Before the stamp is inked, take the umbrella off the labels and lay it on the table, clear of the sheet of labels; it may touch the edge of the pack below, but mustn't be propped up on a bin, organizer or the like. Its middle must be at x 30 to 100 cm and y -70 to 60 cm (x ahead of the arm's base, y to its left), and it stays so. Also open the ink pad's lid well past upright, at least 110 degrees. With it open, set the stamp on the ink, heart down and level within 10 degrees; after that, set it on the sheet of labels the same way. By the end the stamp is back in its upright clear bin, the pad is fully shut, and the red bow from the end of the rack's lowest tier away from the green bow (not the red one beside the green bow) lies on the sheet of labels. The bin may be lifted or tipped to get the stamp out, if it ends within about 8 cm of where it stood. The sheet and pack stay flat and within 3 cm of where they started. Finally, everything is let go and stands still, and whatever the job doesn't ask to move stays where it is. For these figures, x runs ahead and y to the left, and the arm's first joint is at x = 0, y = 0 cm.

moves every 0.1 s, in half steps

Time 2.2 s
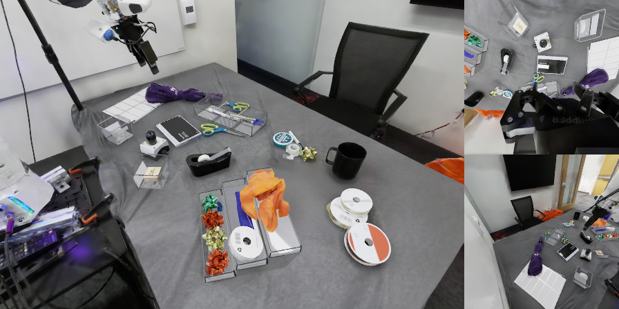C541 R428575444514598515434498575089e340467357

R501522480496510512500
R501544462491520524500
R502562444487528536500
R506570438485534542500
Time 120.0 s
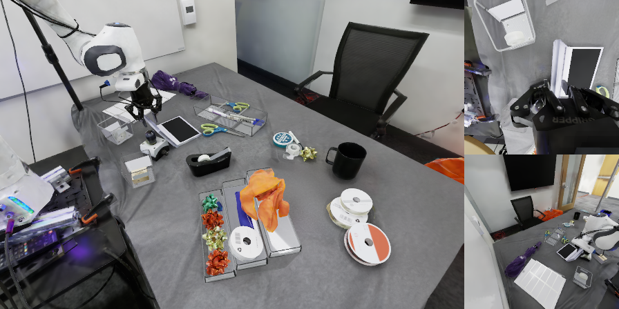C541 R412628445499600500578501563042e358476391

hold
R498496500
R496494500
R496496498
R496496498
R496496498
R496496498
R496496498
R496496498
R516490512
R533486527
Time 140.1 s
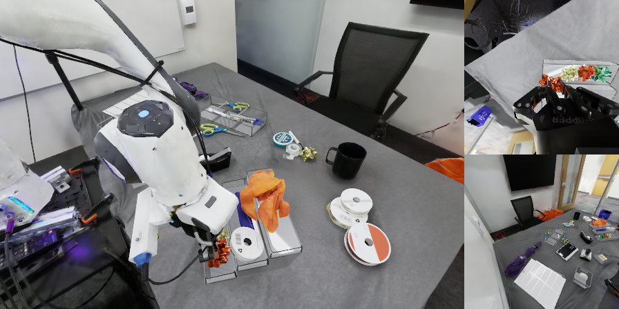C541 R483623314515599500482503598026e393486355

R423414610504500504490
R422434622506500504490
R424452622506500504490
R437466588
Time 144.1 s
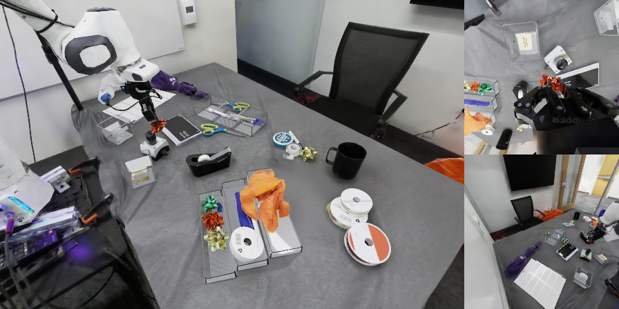C541 R427612423511599505470499595024e354469367

R454484561498500498490
R454486565
R450488575
R458490559496500498490
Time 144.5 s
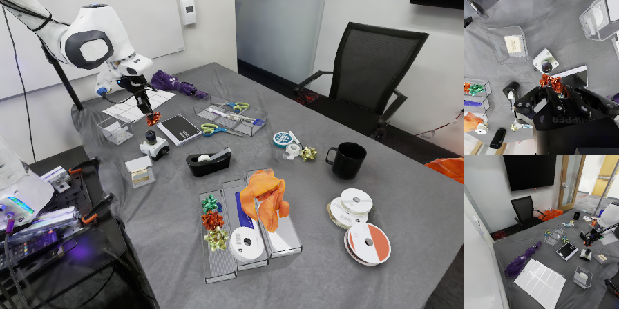C541 R421612432512599506469498595024e353469368

R456494561
R454496563
R448498572496500500490
R456496557
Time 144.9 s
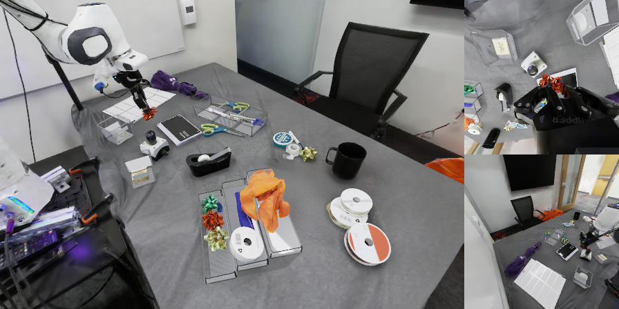C541 R414612443513599507467498594024e354469372

R454498559
R454496561494502500490
R448496570494500500490
R458496555494502500490
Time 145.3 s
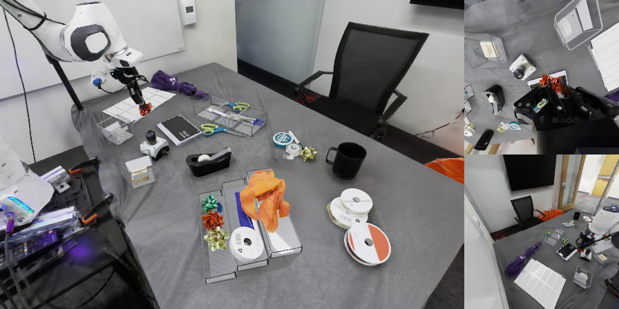C541 R408612453512599507466497594024e355470375

R456498559494502500490
R454498561492502498490
R446498570492500498490
R456498555494502498490
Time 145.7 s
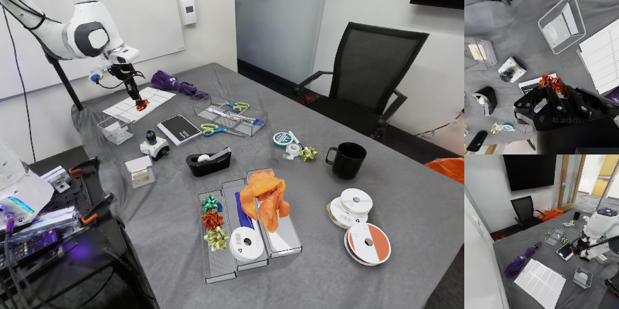C541 R401613462511599507465498594024e356472379

R454498557494502498490
R454498559494502498490
R448498568494500498490
R458496555494502498490
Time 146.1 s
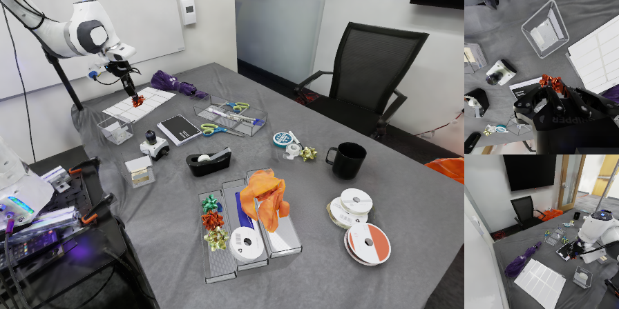C541 R394614472511599507464497593024e357473384

R456498557494502498490
R456498561494502496490
R450498569494500496490
R458498555494502496490
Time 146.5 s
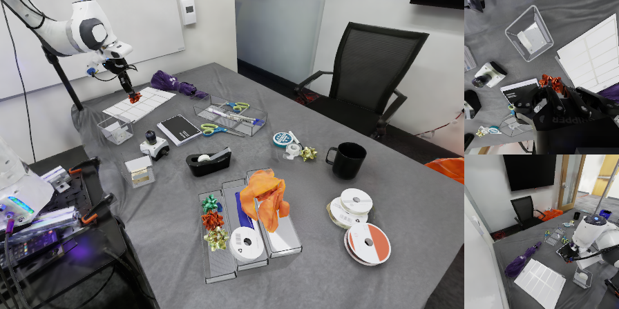C541 R387615481510599507462497593024e358476389

R456498557494502496490
R456498561494502496490
R450498571494502496490
R458496555494502496490
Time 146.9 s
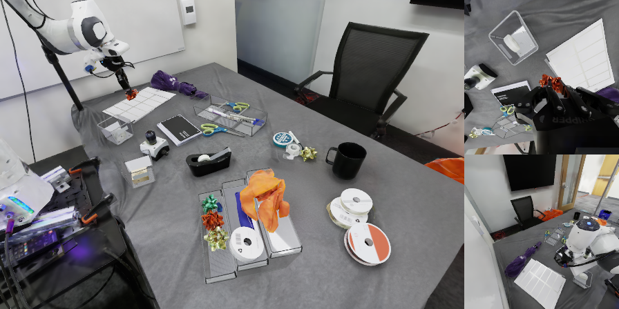C541 R381616490510599507461497592024e358478395

R456498559494502496490
R456498563494502494490
R450498571494502494490
R460496557494502494490
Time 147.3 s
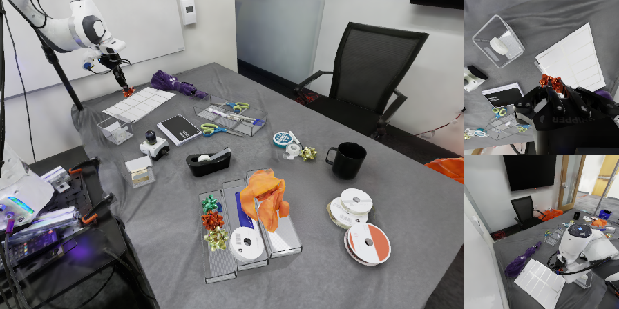C541 R375616498510599507461497592024e358481400

R458502559494502494490
R458508563496502494490
R452512571496502494490
R462510555496502494490
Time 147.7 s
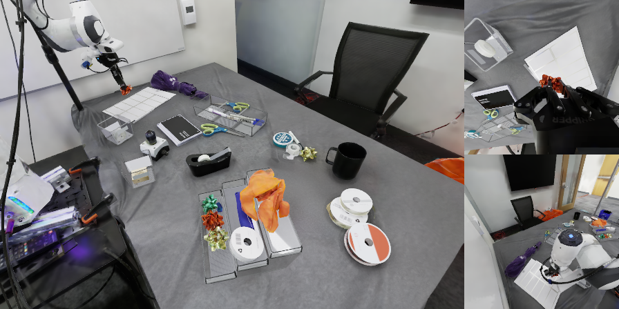C541 R367619509509599507459497591024e358486407

R464524553494502494490
R466536551494502494490
R466544555496502494490
R470560551496502492490
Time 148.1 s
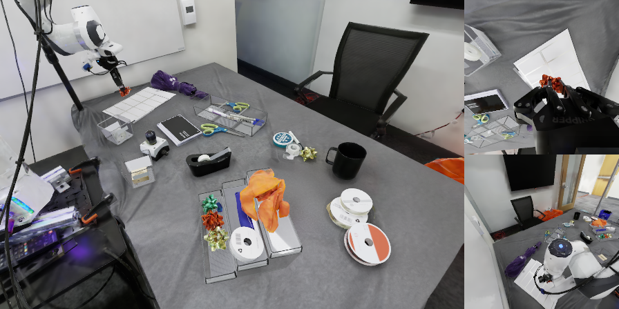C541 R361625516509599507458498591024e358493414

R477566543496504492490
R485566536496504492490
R491544526498504492490
R497534522500504492490
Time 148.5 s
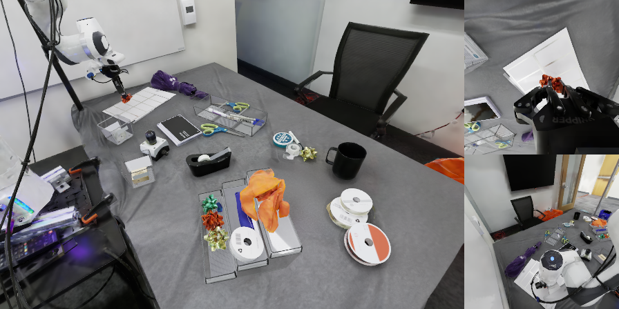C541 R359636519509600504458500591024e358501421

R499524518502504492490
R500520514502504492490
R498518512502502492490
R498514512502502492490
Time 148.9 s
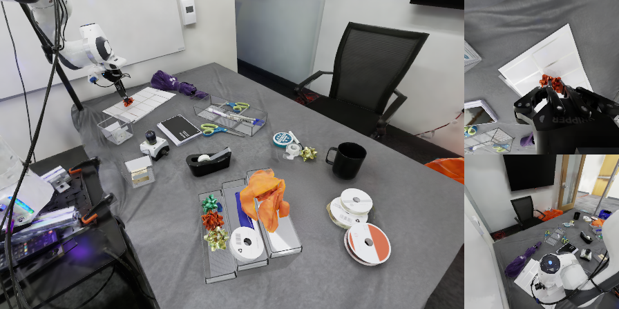C541 R359641520509600504458501591024e358504424

R498512512502502494490
R498508512504504494490
R498508512504504494490
R498508510504502492490
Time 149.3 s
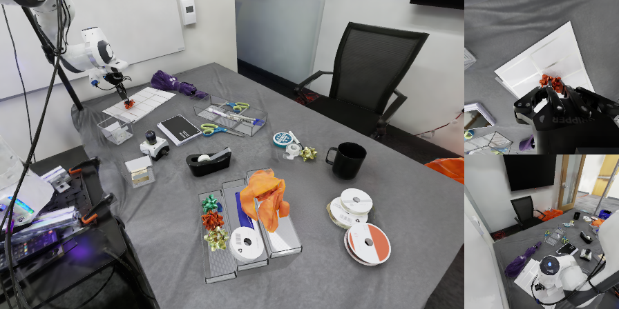C541 R359644520509600504458500591024e358506425

R498502510502502492490
R498498510502502492490
R498496510502502494490
R498496508502504494490
R498496508502504494490
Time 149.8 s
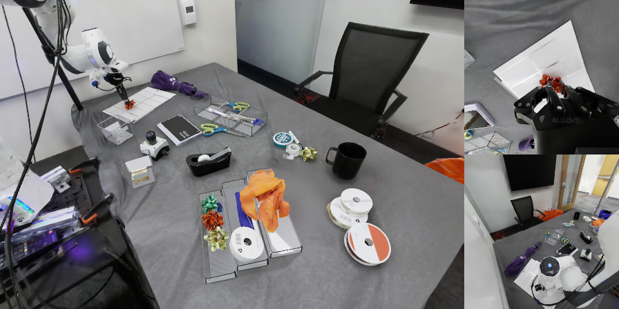C541 R359645521510599504458500591024e358507426

R498496508502504494490
R498496508502502494490
R498496506
R498498502
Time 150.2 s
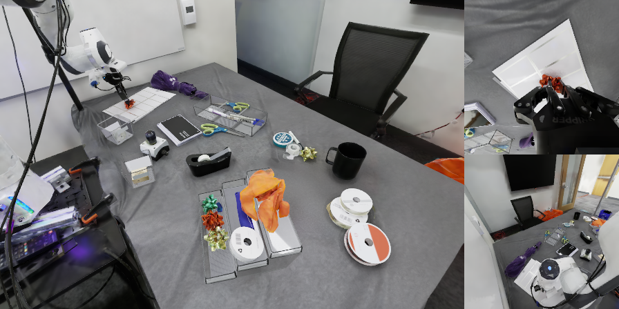C541 R358645522512599505459500591024e357507426

hold
hold
hold
hold
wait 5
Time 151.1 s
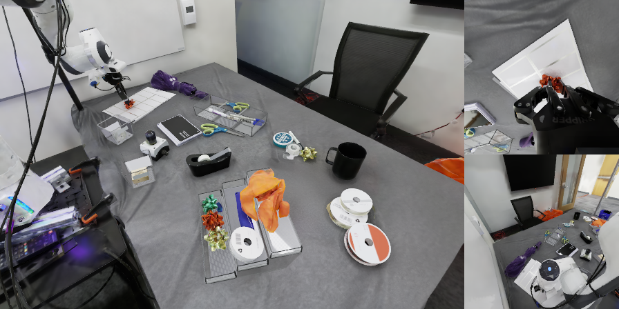C541 R358645522512599505459500591023e356507426

R500498498500500500540
R500498498500500500540
R500498498500500500540
R500498498500500500540
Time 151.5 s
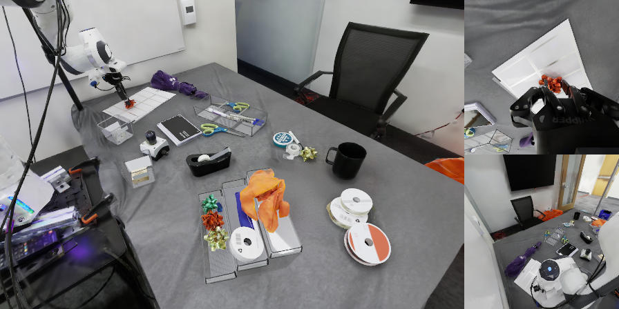C541 R358645522512599505459500591046e356507426

R500498498500500500535
R500498498500500500526
R500498498500500500518
R500498498500500500509
